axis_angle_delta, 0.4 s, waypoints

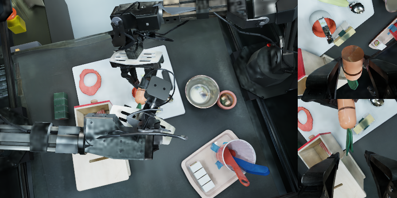R 72 -10 196, -36 1 -93, 55 80 -21, 44. L -23 33 140, 54 14 -83, 41 82 40, 35. Camera 156 -8 769, -21 7 -97, 26 96 1

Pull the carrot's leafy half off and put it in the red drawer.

right position: -0.8 0.2 0.1; rotation: 0.87 0.49 0.11 0.7; gripper: 4.4
left rotation: -0.32 0.94 0.09 0.1; gripper: 2.9
